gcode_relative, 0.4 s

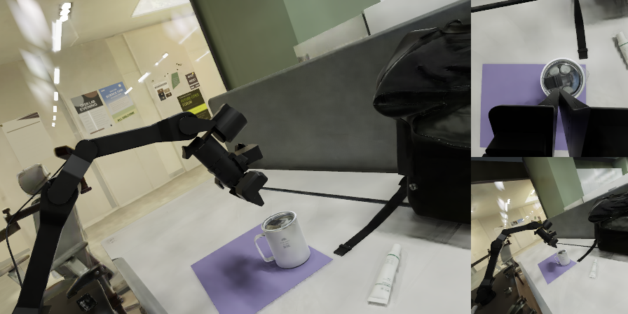R 521 -97 163, 36 -7 -93, -20 -98 0, 0. Camera 178 -687 423, 48 85 -21, 77 -52 -38

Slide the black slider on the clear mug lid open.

G91 G1 X-0.1 Y0.9 Z-6.8 A-0.1 B0.7 C-0.2 S0.0
